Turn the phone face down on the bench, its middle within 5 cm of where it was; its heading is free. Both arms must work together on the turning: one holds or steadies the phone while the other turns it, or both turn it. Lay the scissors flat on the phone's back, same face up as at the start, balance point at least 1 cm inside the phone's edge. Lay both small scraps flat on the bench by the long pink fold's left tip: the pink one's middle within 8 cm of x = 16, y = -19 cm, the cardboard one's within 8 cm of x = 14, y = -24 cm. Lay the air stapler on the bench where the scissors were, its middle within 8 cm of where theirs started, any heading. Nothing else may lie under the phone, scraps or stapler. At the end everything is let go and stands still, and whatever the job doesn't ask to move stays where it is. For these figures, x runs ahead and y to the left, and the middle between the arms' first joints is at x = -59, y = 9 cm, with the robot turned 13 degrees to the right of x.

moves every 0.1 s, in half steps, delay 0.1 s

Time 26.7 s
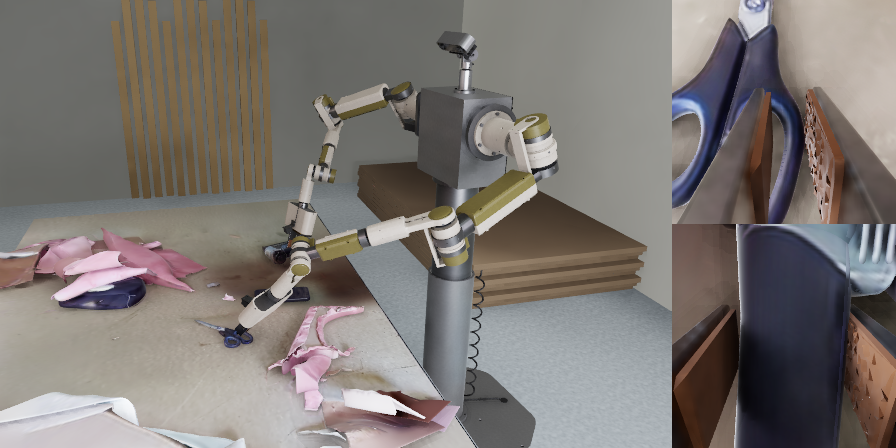C519 R461712763478596485446501584041 L432712627443576532550501587013

R500500500500500500460
hold
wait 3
L500500500500500498514
L500502502500500498507
L502502502
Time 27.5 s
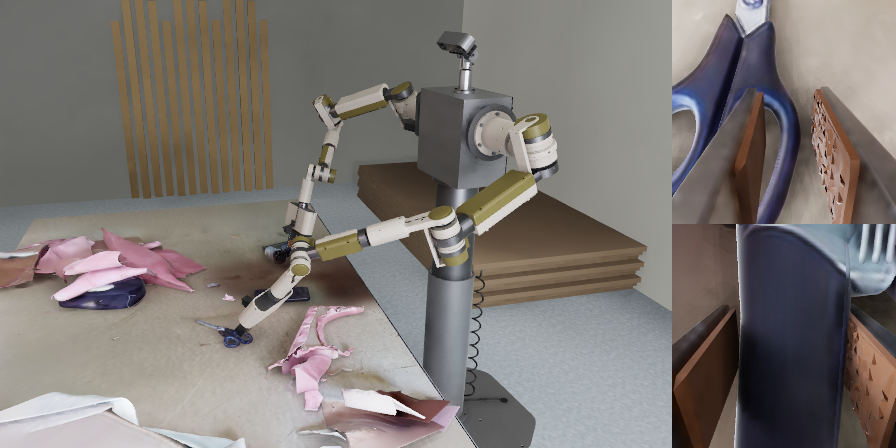C519 R461712763478596485446501584041 L433713627444576532550500587021

hold
hold
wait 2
L502498498500514500500
L506498498500526500500
L506496498500528502500
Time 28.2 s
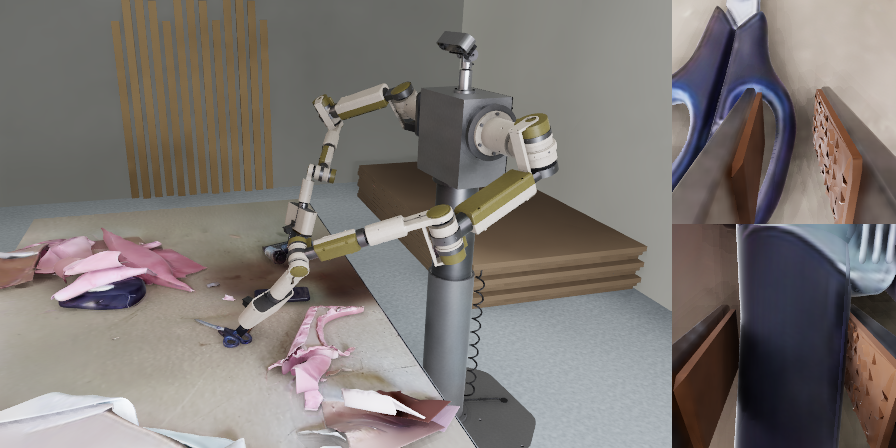C519 R461712763478596485446501584041 L434713627447577536556500583021

L506496500500530500500
L502498500500516500480
L496496508502504500480
L498500504502500500493
L498500500500500500493
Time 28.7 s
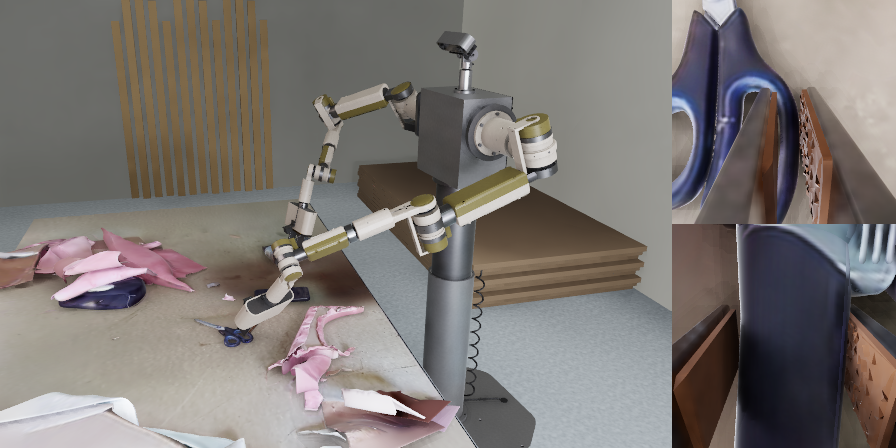C519 R461712763478596485446501584041 L435713627453577544568500573009

L500500502500502500493
hold
hold
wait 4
R500488500 L502492500500498500493
R500474500 L502482500
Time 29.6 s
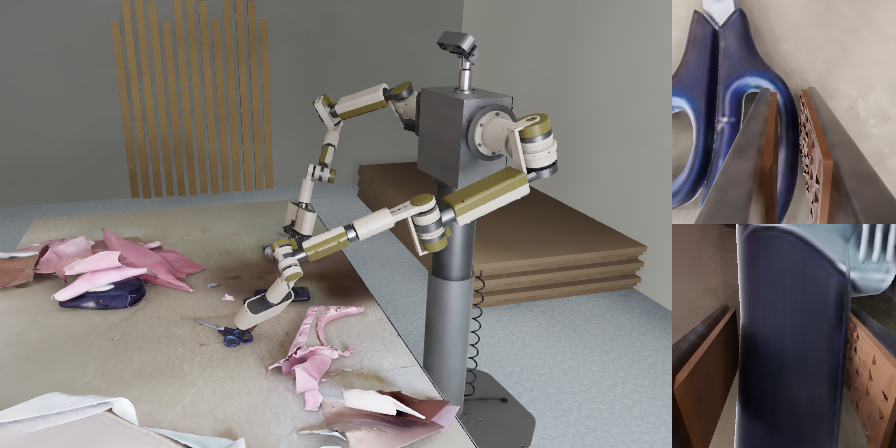C519 R461712763478596485446501584041 L435713627453577544569500573009

R498460494 L506466506500490502492
R497450484 L514454503498486502493
R495454468500508500490 L523446519498484500492
R496462454500516500490 L526442539500480500492
R497476430498528502490 L539460564500480502492
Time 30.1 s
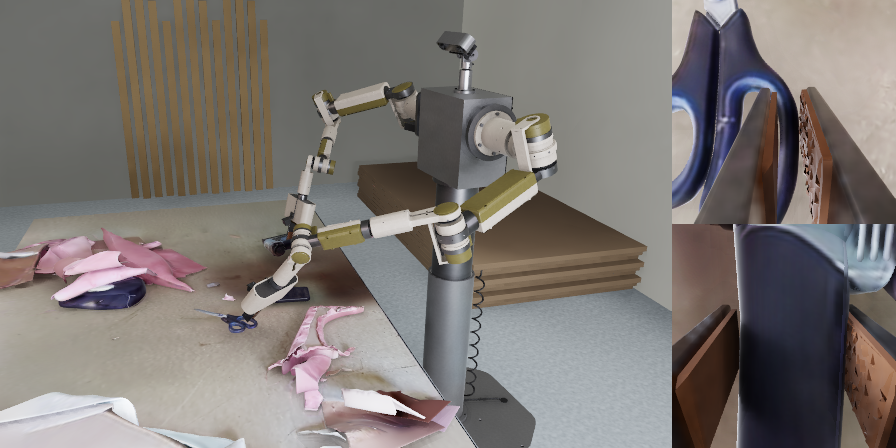C519 R461704761478597487450500586040 L437704631449577539560500580009

R496486416500538502490 L548480578498478502493
R498494406500542500490 L558496599500478500493
R499496402498544500490 L561500609500478502493
R498498406498542500490 L565502611498478502493
R500498408500540500490 L565502613500478500493
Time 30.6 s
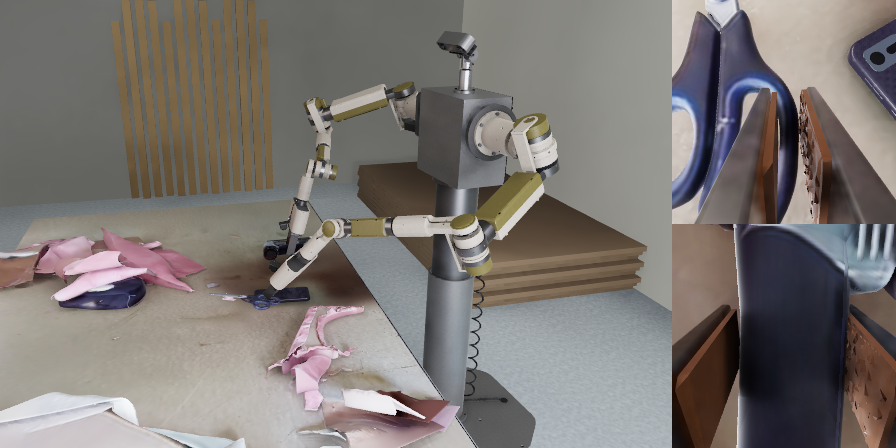C519 R459701739475597496488501599040 L451698655440576524538501593009

R500504422500534500490 L565502619502478500493
R501510434500526500490 L565500617500478500493
R500520454500516500490 L559504609500480500493
R501524468500506500490 L553508601502482502493
R503530480 L539522574502490500493
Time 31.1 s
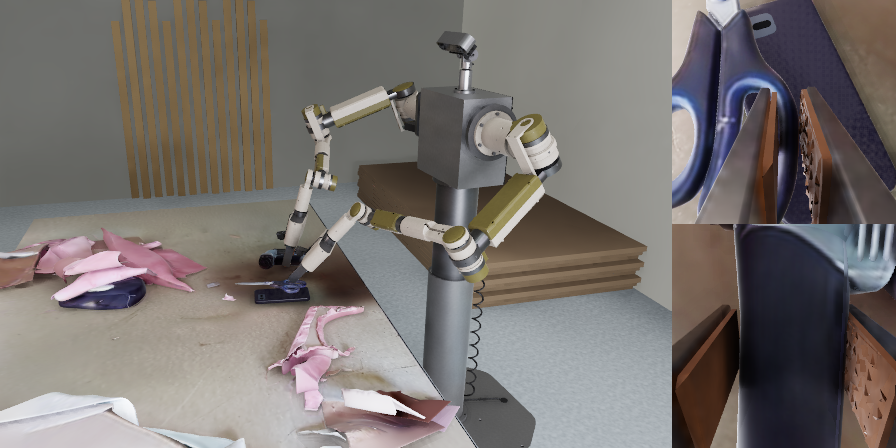C519 R459704723475597502512501599040 L467699682436576510517501599009

R501532484 L526532551500496500493
R502528492 L515540527
R502522496 L511544519
R500518498 L504536508
R500516498 L502528504
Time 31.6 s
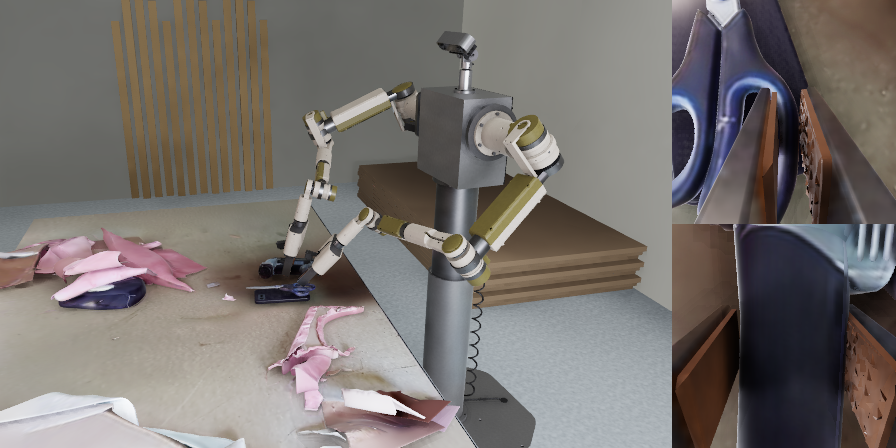C519 R459711720475597503513500599040 L472707691435576508513501599009

R500508500 L502514500
L500504500
hold
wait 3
R500500498500500500521 L500500498500500500514
R500500498500500500521 L500500500500500500514
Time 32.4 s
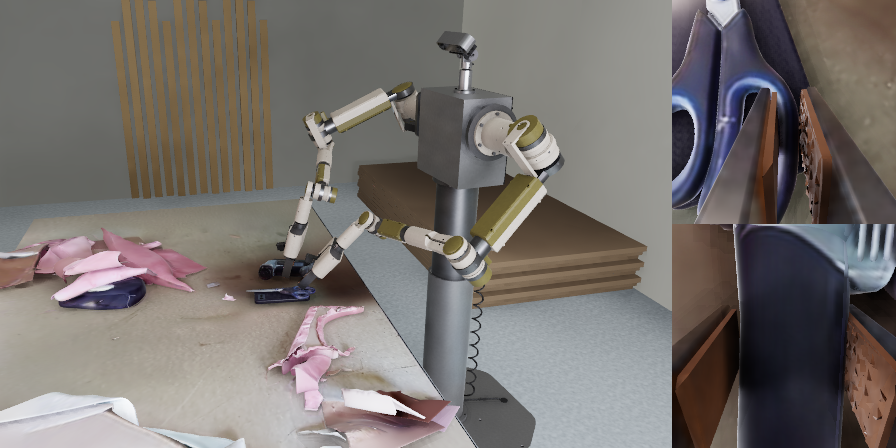C519 R459712720475597503513500599043 L472710692435576508513501599012

R502500500500500500515 L500500500500500500506
hold
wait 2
R502478500 L500482500
R502454500 L500466500
R500422502496498502500 L502442510
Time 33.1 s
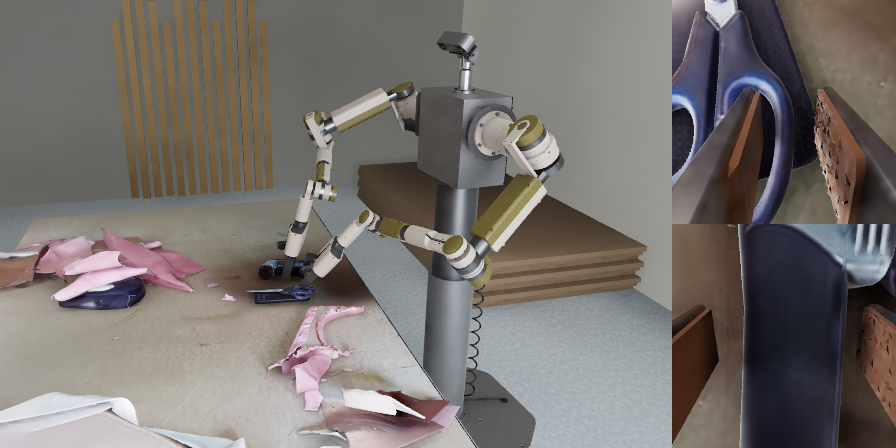C519 R459709720475597503513500599061 L472708692436576508513501599022

R500400504492494502500 L503424520
R491386516484484503506 L506420550502500502518
R483380527476474505506 L509424574502500504518
R476376539470468505508 L510432583502502504518
R474374545466466504506 L510436581502502504512
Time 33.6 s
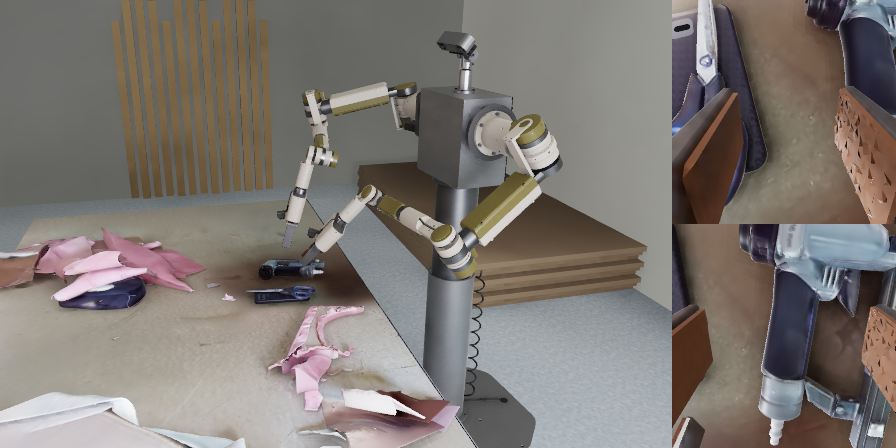C519 R459682723474595484497515599068 L474690703434575508513501599044

R470376549464466504508 L507450568500500502512
R470378547464466504507 L505460558500500502508
R474396541470472505506 L500480540500500502506
R478412537476478505500 L497496528
R487440523484486503500 L493510512
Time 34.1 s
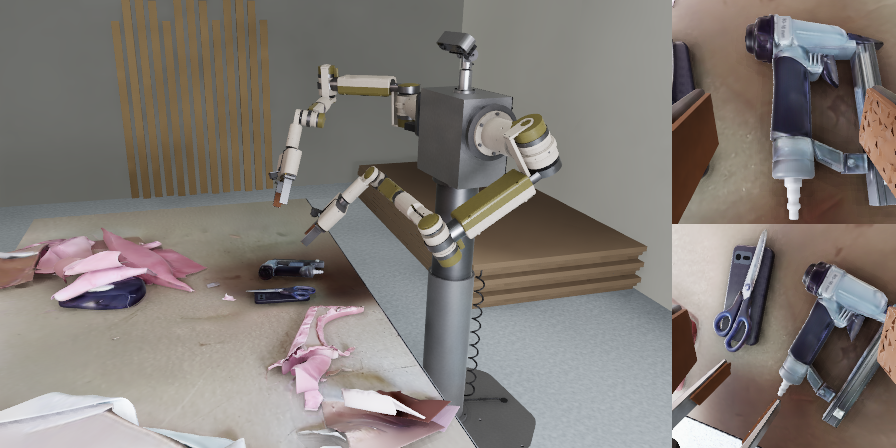C519 R453653732482584449466543583081 L475680717433574508513501599063

R489460518488492501500 L492518506
R496480508494496500500 L494514500
R498494504 L498504500
hold
hold
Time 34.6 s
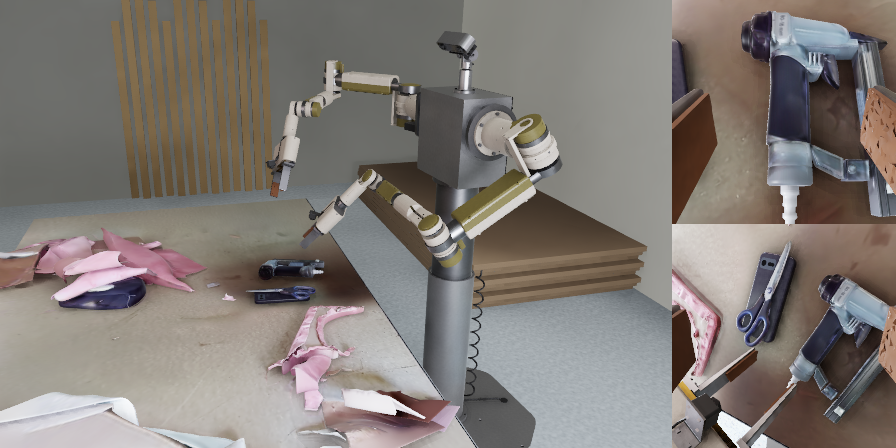C519 R452646735484580442460549578081 L473683718433574508512501599063

hold
L486520503
L470542507
L456566508502498500500
L445580511502496500500
L453578510
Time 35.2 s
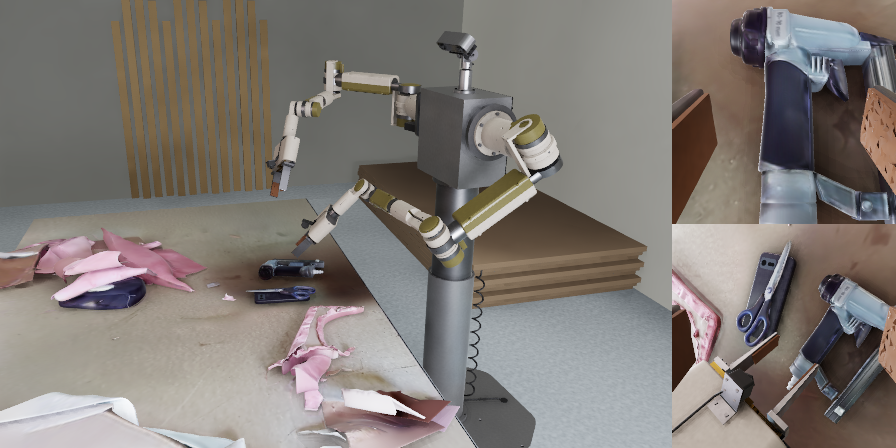C519 R452646735484580442460549578081 L467690719433573508512500599063

L463570510
L476560505
L488552503
L494538502
L498528502
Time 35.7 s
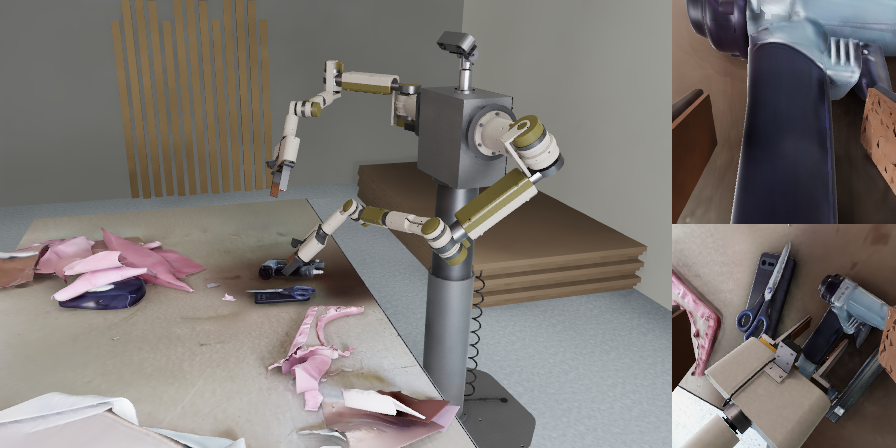C519 R452646735484580442460549578081 L458709721433574507511500599063

L500514502500498498460
L500504500500498498460
L498498502500500500460
L500500500500500500461
L500500500500500500461
